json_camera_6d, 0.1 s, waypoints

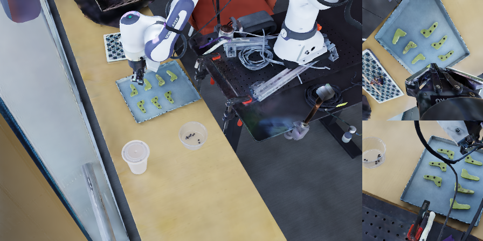R -171 -164 1532, 1 58 82, -22 80 -56, 5. Camera 1241, 0 -58 -82
{"arm": {"position": [-0.171, -0.164, 1.532], "rotation": [0.975, 0.174, -0.140, -0.223, 0.798, -0.560], "gripper": 0.005}}

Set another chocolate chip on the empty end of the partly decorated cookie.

{"arm": {"position": [-0.222, -0.182, 1.576], "rotation": [0.978, 0.167, -0.123, -0.208, 0.809, -0.550], "gripper": 0.000}}
